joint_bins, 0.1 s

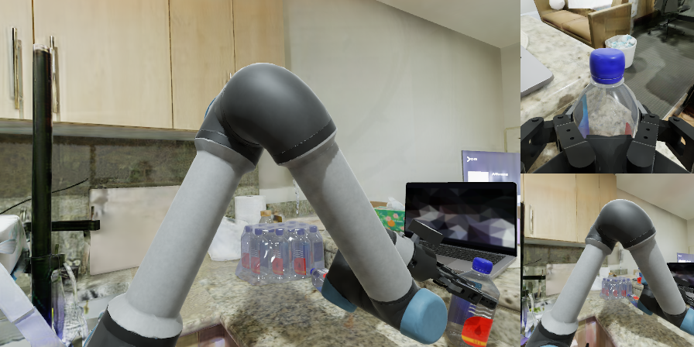R joints -207 -62 118 -203 -118 21, 592 -280 131, 44 -76 -48, -88 -48 -6, 57. Camera -89 -277 383, 77 64 2, 64 -77 -4

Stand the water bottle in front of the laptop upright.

129 138 127 103 125 116 131
